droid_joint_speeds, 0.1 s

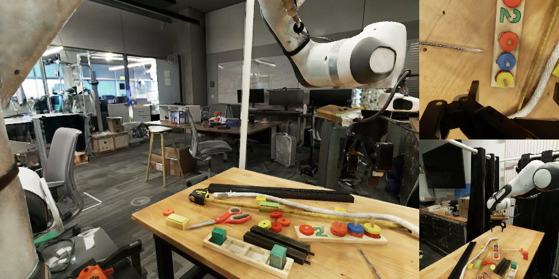R joints -4 37 -10 -91 9 127 27, 681 -138 171, -2 3 -100, 70 71 1, 80. Camera 58 -301 387, 64 74 -20, 76 -65 -2

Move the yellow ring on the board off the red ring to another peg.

[0.02, 0.07, -0.02, 0.03, -0.01, 0.06, 0.04, 0.00]
